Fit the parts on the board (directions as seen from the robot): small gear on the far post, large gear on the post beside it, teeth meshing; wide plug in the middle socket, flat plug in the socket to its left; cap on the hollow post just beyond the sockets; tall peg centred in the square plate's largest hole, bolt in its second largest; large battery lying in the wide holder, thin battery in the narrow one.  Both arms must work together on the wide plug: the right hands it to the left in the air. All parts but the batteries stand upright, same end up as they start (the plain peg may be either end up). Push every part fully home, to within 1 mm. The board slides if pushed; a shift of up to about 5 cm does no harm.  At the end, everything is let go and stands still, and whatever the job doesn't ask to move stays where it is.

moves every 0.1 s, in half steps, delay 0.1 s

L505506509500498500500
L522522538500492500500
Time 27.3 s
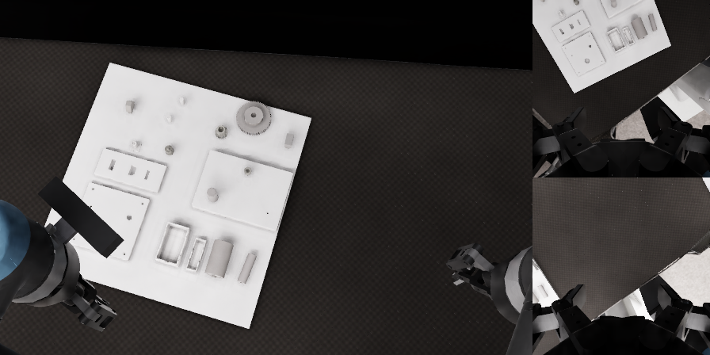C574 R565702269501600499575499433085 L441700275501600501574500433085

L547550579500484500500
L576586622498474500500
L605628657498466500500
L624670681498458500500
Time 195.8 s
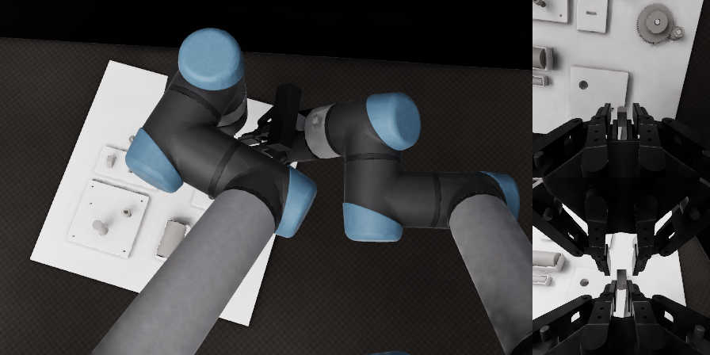C574 R489754337430571512518500598012 L482751338501600501517499599022

L498512502
L498510502
L498510502
L498508502
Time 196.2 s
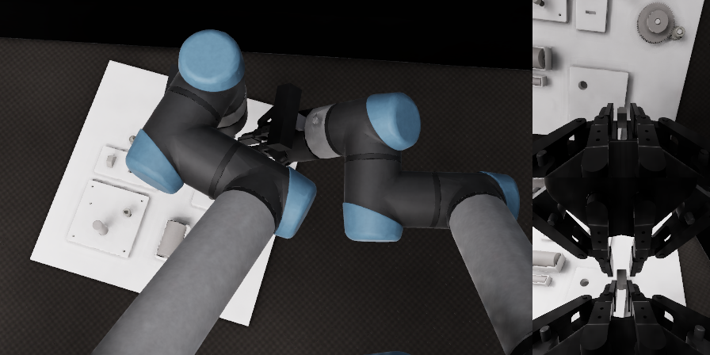C574 R489754337430571512518500598012 L482751338501600501517499599021

L498508500
L500504500
L500502500
hold
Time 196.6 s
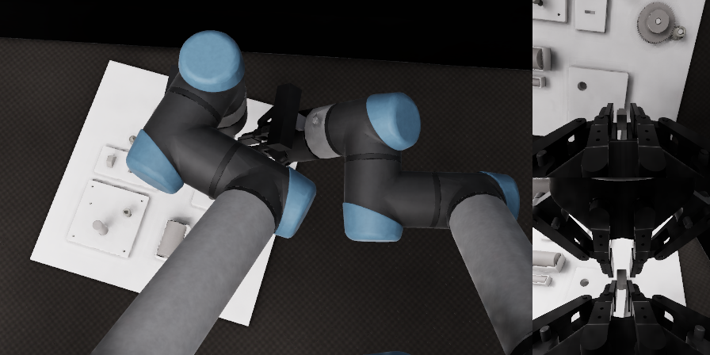C574 R489753337430571512518500598012 L482752339501600501517499599021

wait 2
L500498500500500500494
L500498500500500500494
L500498500500500500492
hold
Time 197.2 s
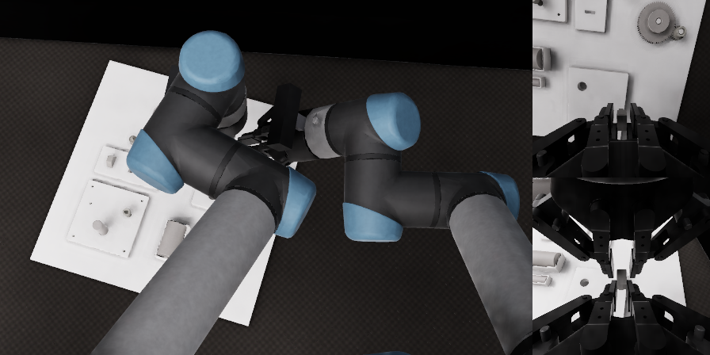C574 R489753337430571512518500598012 L482752338501600501517499599017

L500498500500500500494
hold
L500498500500500500495
L500498500500500500495
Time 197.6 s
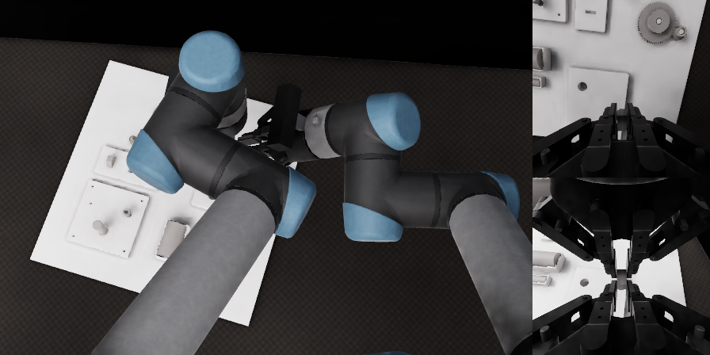C574 R489754337430571512518500598012 L482752338501600501517499599012

L500498500500500500488
L500498500500500500489
L500500500500500500489
hold
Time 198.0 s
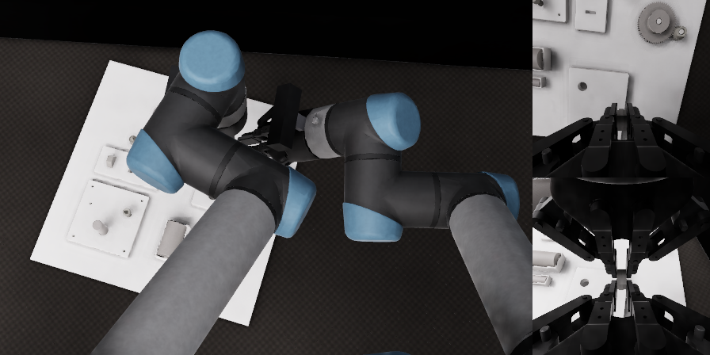C574 R489753337430571512518500598012 L482752338500600501517499599011

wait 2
R500500500500500500516
R500500500500500500516
R500500500500500500516
R500500500500500500516
